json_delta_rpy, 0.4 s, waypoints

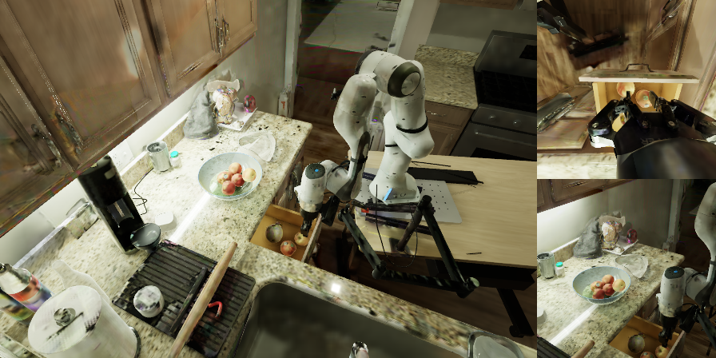R 355 257 -17, -2 1 -100, 29 96 0, 46. Camera 439 1014 1027, 8 -71 -70, -99 -11 0

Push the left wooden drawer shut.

{"arm": {"position": {"x": -92.7, "y": 20.2, "z": -60.0}, "rotation": {"roll": -0.4, "pitch": -1.1, "yaw": -0.3}, "grip": 0.00}}
